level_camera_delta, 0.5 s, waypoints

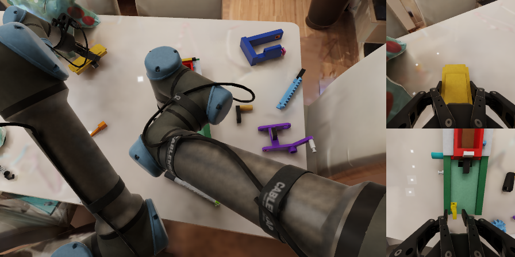R -93 667 337, 1 100 0, 99 0 13, 40. L -482 711 744, 36 86 35, 75 -4 -66, 71. Camera 758, -7 88 46, 100 8 0

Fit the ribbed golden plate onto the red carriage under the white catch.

R498470500501500500547 L500500500500500500461
